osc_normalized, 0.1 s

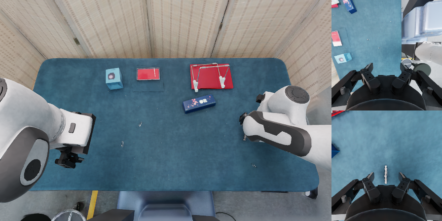R 511 -392 60, 1 -2 -100, -26 -96 2, 76. L 331 245 321, 1 -1 -100, -100 1 -1, 85. Camera 233 -13 866, 38 3 -92, 7 -100 0

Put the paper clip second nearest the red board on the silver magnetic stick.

[0.001, 0.001, 0.035, 0.005, -0.001, 0.002, -1.00, 0.000, 0.000, 0.000, 0.000, 0.000, 0.000, -1.00]
